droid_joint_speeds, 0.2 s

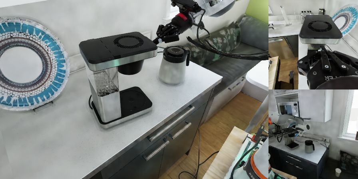R joints -5 0 -26 -118 62 91 58, 538 -47 499, 28 86 -43, 95 -31 1, 1. Camera 127 490 810, 54 -54 -64, -71 -70 0

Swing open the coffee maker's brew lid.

[-0.04, 0.00, 0.04, -0.01, 0.00, 0.00, -0.01, 1.00]
